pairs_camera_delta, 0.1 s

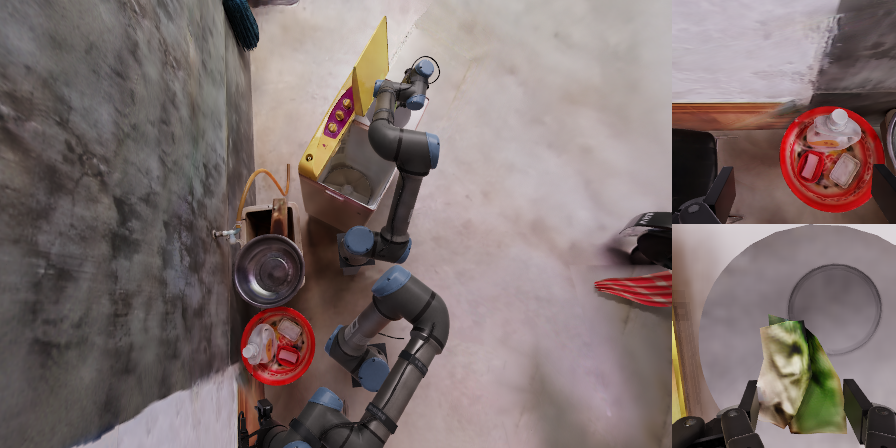R 285 -611 1621, -28 11 95, 85 50 19, 58. L -228 587 940, -48 26 84, -10 -97 24, 88. Camera 2259, 0 -25 -97

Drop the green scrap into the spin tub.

R: position x=+0 y=-1 z=-4 rotation rx=+0.0 ry=-0.1 rz=+0.1 grip=+30
